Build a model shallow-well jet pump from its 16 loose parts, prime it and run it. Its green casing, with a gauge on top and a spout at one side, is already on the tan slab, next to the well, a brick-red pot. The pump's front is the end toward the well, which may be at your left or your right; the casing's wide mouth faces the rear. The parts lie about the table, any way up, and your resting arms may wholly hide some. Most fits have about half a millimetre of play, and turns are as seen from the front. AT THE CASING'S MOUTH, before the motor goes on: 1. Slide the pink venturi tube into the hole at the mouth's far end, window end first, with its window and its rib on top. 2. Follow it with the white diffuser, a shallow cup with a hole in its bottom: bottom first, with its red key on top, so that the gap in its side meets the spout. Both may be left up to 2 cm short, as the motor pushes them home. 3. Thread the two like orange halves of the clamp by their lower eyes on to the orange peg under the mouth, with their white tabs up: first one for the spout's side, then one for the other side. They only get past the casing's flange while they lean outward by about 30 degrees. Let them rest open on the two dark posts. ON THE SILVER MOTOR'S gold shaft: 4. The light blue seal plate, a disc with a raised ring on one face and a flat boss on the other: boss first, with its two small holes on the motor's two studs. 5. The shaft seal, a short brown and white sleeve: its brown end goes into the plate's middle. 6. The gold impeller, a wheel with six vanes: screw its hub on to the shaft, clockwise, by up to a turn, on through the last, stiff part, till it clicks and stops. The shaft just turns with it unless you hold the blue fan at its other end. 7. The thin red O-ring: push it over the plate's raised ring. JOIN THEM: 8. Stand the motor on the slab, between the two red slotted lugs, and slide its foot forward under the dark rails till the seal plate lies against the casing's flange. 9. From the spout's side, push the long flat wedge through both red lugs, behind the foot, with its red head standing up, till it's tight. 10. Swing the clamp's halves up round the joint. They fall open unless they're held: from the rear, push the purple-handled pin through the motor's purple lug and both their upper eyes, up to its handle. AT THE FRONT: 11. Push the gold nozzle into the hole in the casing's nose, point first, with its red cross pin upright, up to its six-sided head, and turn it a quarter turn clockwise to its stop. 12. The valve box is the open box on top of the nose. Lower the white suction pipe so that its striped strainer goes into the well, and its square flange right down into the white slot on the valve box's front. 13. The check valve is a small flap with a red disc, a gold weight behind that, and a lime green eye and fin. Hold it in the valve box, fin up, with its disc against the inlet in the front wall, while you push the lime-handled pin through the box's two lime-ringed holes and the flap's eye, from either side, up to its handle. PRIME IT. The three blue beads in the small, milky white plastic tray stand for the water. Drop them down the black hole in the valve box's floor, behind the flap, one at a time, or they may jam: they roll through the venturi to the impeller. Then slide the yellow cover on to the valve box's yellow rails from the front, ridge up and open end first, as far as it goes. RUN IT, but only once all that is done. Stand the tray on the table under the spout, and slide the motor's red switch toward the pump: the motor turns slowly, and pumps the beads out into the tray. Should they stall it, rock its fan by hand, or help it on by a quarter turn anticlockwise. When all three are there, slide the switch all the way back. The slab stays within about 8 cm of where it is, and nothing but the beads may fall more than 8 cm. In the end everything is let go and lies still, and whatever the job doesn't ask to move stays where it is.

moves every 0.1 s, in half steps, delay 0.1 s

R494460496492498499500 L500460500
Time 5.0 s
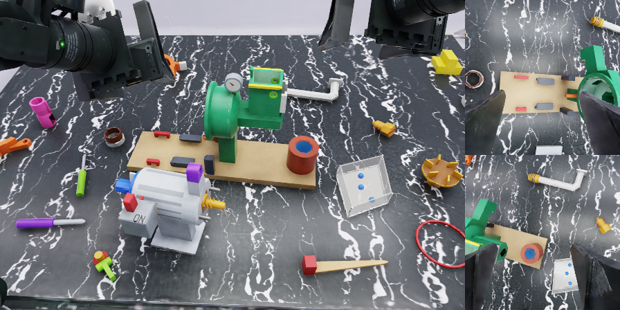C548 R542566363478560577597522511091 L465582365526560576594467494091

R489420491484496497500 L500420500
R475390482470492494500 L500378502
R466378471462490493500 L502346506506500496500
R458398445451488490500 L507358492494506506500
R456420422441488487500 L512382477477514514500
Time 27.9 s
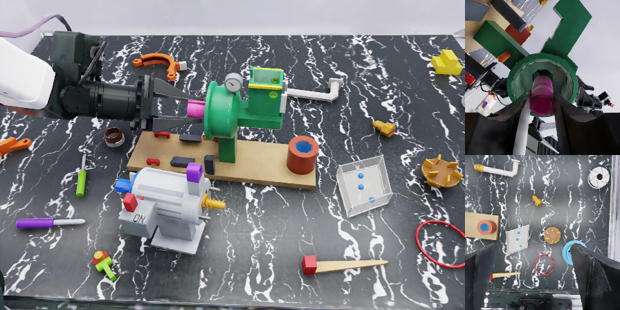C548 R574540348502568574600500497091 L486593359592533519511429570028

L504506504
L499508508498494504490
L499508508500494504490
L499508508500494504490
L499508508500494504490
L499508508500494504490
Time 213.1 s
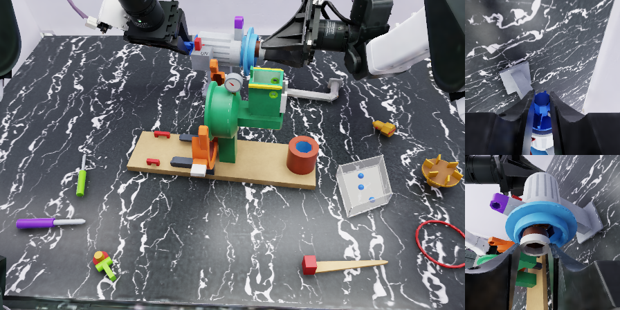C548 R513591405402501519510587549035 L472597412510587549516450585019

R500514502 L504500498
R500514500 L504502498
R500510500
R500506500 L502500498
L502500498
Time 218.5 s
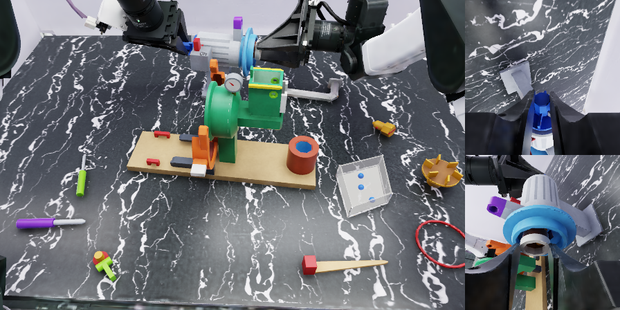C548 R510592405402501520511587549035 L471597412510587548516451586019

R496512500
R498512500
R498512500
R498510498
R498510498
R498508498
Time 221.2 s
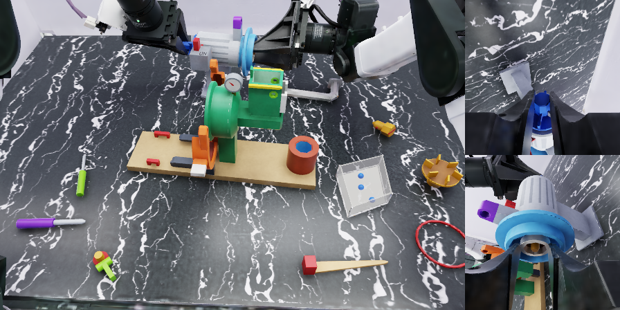C548 R507593405402501519511587548035 L471597412510587548516451585019

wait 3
R500500500
R504500500
R504500500498500500514
R502500500498500500506
R502500500498500500505
R504500500
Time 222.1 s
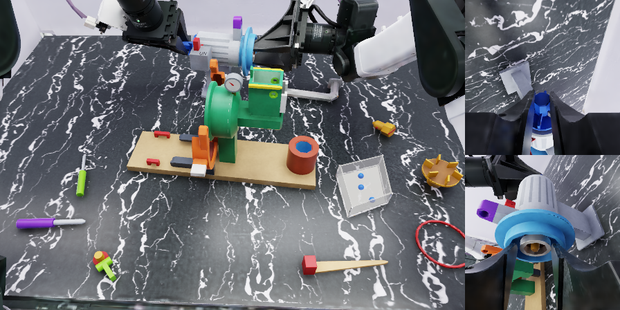C548 R507594405402502518510588547041 L472597412510587549516450585019

R506498502
R510498503
R510498503
R516498503
R524498502
R532498497
R541498495
R541500495
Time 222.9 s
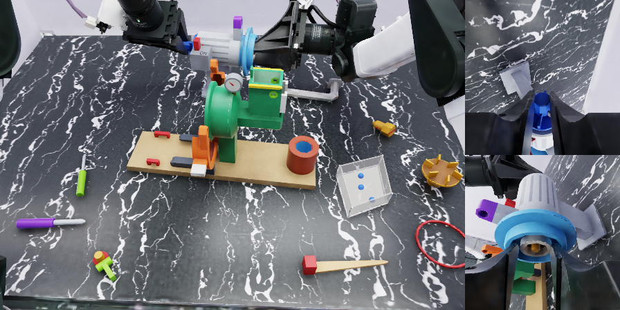C548 R508594405402502518510588546040 L472597412510587549516450585019

R541500493
R535498489
R531496486
R531492486
R533488487
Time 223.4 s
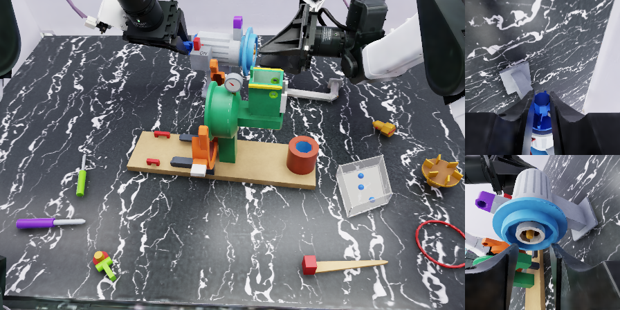C548 R512595405402502519511589545040 L472597412510587549516450585019

R533486487506500500500
R529484488506502500500
R523480490508500501500
R517476491508500501500
R513472491508500501500
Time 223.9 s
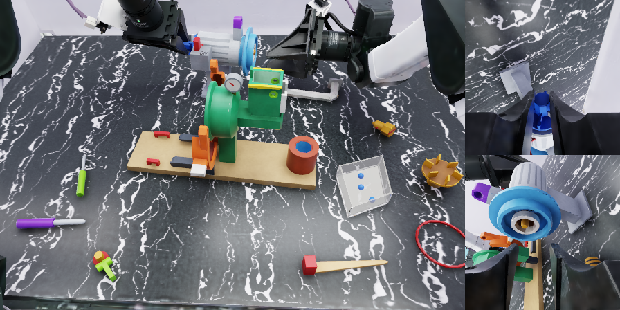C548 R515597404402502519511589544040 L472597412510587549516450585019

R513474493508500501500
R513474493508500501500
R512474495508500501500
R508472497508500501500
R504476498506500500500
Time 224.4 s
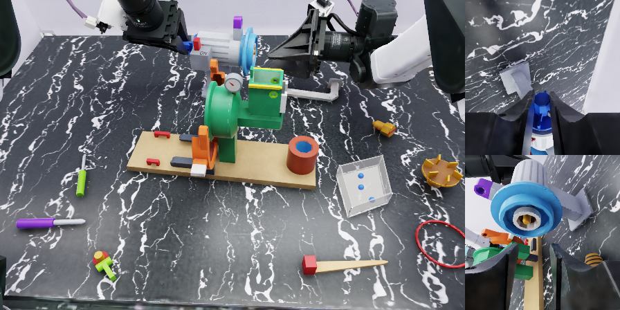C548 R517595403402502519510588546040 L472597412510587549516450585019

R500486498
hold
R498512500
R498514500
R498512500
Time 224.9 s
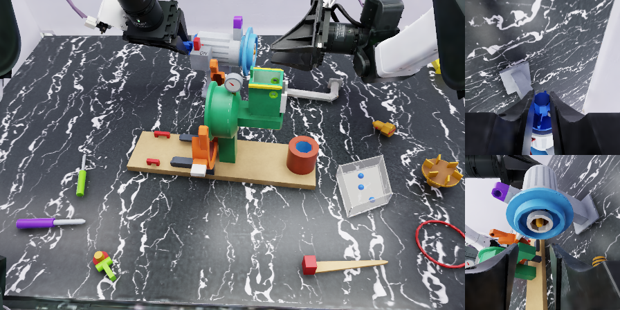C548 R517592403402501519510587548040 L472597412510587549516450585019

R498512500
R498512500
R498512500
R498510500
R498510500
R498510500
R520514479492512493500
R541516459487522489500
R550510456489524487500
R563476467505532482506
R570458473520536475506
R558468475518530477505
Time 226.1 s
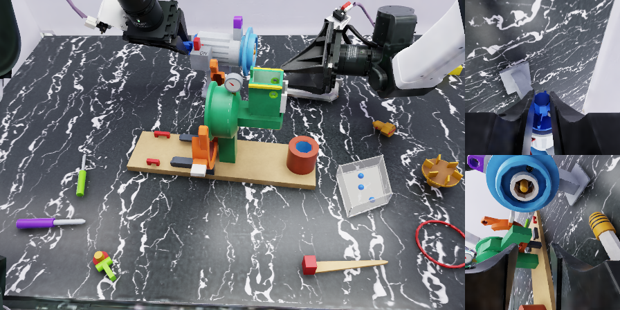C548 R524599394405511528520592534043 L472597412510587549516450585019

R560478471520528470500
R565488469523528464500
R552502472516522469500
R559496471519522465507
R560494475523520460507
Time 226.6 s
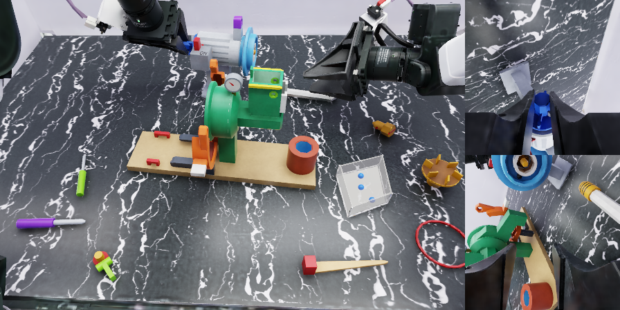C548 R534595385414524545542583536048 L472597412510587549516450585019

R567502459524520454509
R572496456526518448500
R571496459528514444506
R569502459527512442500
R568510457523508442506
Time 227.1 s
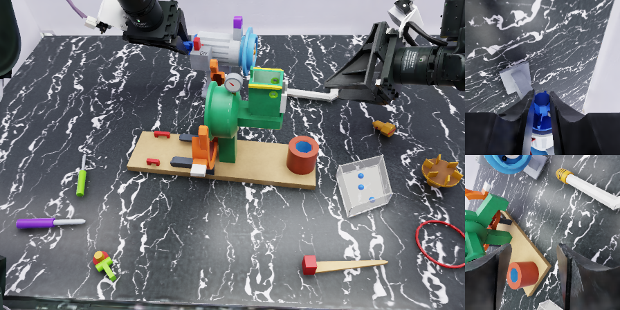C548 R545595376428539557566564540059 L472597412510587549516450585019

R568514455519504441500
R566512457517500439506
R566512457517498439500
R564512457513494439506
R564514455511492439500
